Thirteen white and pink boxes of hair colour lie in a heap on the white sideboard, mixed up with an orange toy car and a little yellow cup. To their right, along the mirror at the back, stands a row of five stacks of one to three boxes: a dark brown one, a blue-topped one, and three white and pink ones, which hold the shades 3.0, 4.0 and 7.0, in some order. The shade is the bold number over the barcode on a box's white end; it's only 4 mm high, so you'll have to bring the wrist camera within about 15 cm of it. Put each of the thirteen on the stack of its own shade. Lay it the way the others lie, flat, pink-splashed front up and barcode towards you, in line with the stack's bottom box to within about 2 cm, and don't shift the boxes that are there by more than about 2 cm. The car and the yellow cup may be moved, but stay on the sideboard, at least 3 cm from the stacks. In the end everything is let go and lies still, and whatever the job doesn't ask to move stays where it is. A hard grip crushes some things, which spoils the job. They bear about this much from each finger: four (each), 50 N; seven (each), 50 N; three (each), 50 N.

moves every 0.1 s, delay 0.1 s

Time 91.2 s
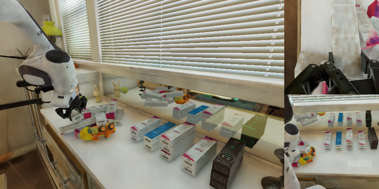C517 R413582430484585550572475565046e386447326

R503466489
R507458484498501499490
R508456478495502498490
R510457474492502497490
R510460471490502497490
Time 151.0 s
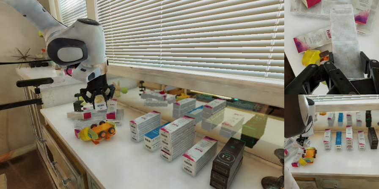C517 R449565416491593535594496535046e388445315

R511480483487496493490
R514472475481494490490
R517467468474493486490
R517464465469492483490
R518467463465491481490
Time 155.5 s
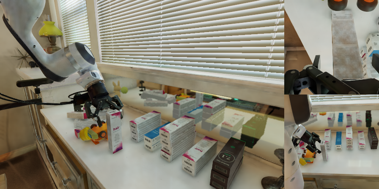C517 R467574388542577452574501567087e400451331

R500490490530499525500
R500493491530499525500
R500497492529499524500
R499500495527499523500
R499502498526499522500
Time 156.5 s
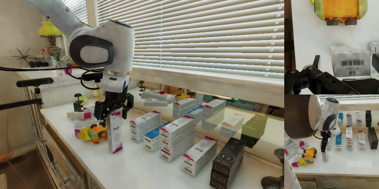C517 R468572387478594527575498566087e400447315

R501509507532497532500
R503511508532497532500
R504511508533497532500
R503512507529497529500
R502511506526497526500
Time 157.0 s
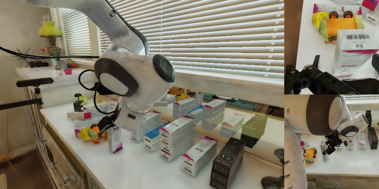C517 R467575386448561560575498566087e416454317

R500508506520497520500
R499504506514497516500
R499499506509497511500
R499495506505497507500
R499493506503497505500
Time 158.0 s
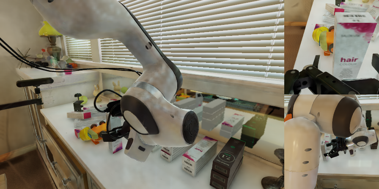C517 R467577387438538568573498568087e431464318

hold
hold
hold
hold
R499500499
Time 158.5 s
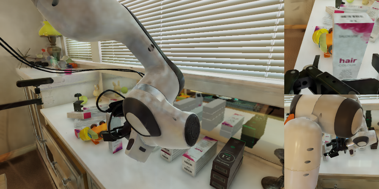C517 R468577388437537569574500568087e433465317

R498500499
R498500498
R499500498
hold
hold
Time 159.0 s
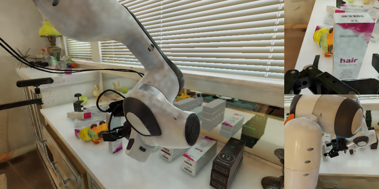C517 R467577387437537568573500568087e433465317

hold
R500499500499500500460
R500499500499500500460
R500499500500500500460
R500499500500500499460
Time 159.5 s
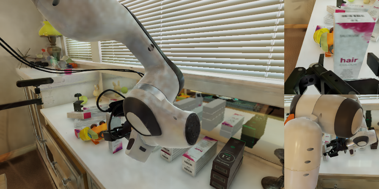C517 R467577387437537568573500568069e433465317

R499499500500500500460
R499499500500500500460
R499499500500500500460
R499499500500500500460
R501494497500500500460
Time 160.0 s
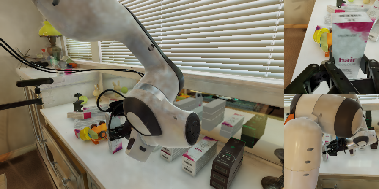C517 R467577387437537568573500568044e432464317

R504490495
R510476490500499498490
R516464486500498497490
R523451487500491487490
R527443490500484477490
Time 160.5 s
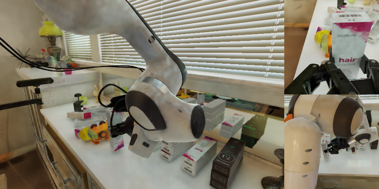C517 R470572385436539566571498570044e430462316

R526444500500478469490
R523449509501474464490
R517458518501472462490
R516468523501471461490
R517477527501471460490
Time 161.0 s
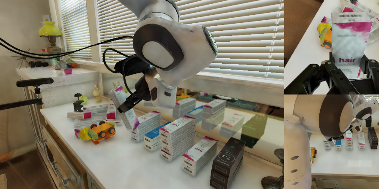C517 R479551385442567546540475588044e418454316

R519482528502471461490
R521488529502471461490
R522493530502471461490
R523502531502470461490
R522510532502470462490
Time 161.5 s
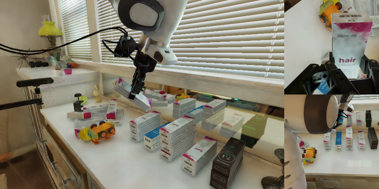C517 R487544396469591529491468594044e409450319

R519521530501470462490
R517529527501469462490
R515536526501469462490
R514540525500469462490
R513542523500473467490
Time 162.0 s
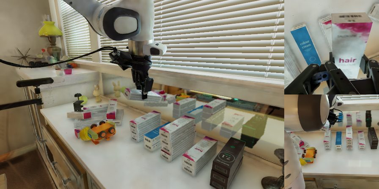C517 R497553408508597524446484583044e406450322

R512544522500476472490
R509539517500483482490
R508534512500489489490
R507522508500493494490
R506512505500495496490
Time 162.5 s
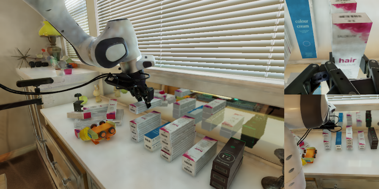C517 R499565413525593527431498572044e408451325

R504506503500496498490
R503504503500497498490
R503504503500497498490
R503504503500497498490
R503505502
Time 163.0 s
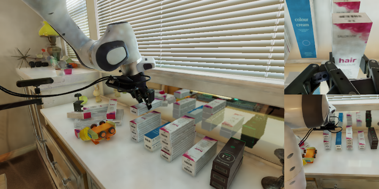C517 R500566414526593527429499571044e409452326

R502505502
R501504501
R500502501
hold
hold
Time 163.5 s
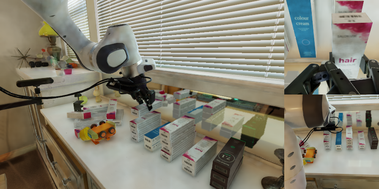C517 R500567414527592527428500569044e410453327

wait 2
R501504501
R501509502500502500490
R501516502
R501522502499503500490
R500522502
R500519501
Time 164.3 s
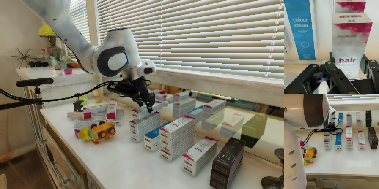C517 R500572414527593527428501569044e411454328

R500511501
R501505501
hold
hold
R500500501500502500518
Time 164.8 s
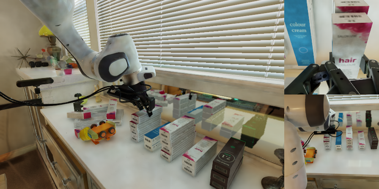C517 R500575415527593526428501570044e412455330

R500500501500502500518
R500500501500501500518
R500500500500501500512
R499496498
R497492496
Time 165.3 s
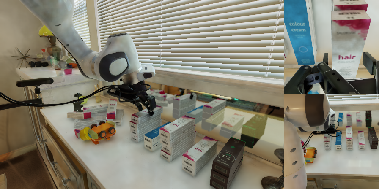C517 R501574415528592526429501571062e412455329

R492479493
R487467488
R470461482500502503500
R451461476500503506500
R428474473500507511500
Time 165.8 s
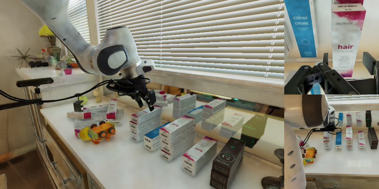C517 R500567414529592527430501572062e408452327

R412486472501511515500
R404500472501514518520
R402509472502516521520
R404516472502518522517
R406518473502518522507
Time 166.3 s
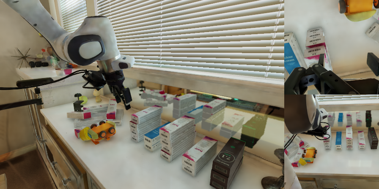C517 R469565409514596526445485582082e393446317

R409519474502517521500
R410518476502516520500
R420515477501513516500
R429513479501510512500
R446508482501507508500
